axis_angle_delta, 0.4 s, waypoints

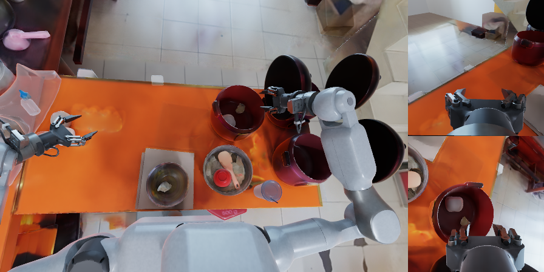R 531 -330 342, 43 29 -86, 82 27 50, 57. L 421 347 283, 61 -55 -57, -68 -73 -1, 88. Camera 154 25 1076, 28 -14 -95, -1 -99 15

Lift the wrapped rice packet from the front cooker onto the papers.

right position: 0.7 5.6 -14.5; rotation: -0.33 0.94 -0.10 29.9; gripper: 8.9
left position: 0.0 0.0 0.0; gripper: 8.9
